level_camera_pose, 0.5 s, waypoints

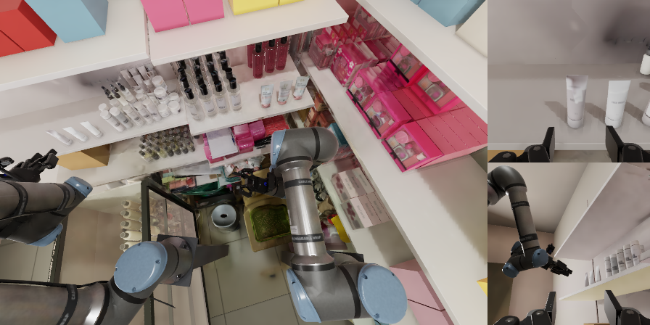R -86 770 272, -83 -55 6, 7 1 100, 50. L -770 560 308, -24 38 89, 97 0 26, 52. Camera 650, -5 91 41, 100 6 0
R479692318417445506507501600050 L307640327476538589597500526052

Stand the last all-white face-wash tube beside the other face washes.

done
